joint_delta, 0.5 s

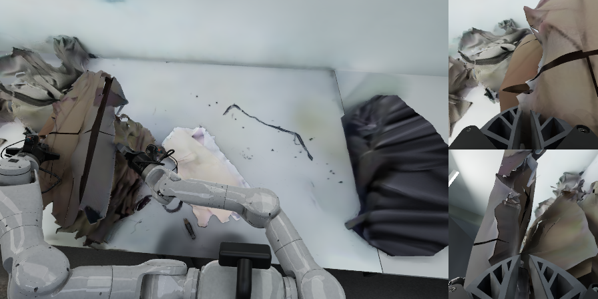R joints -4 -116 3 -59 149 -29 -12, 431 458 346, 58 81 5, 31 -16 -94, 10. L joints -107 -34 128 -71 -94 17 -24, 418 735 349, 79 34 -51, 16 -92 -36, 10. Camera -95 43 1141, 57 3 -82, 8 -100 1

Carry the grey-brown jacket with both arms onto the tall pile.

R497500498500499499503490 L497501503496500497503490
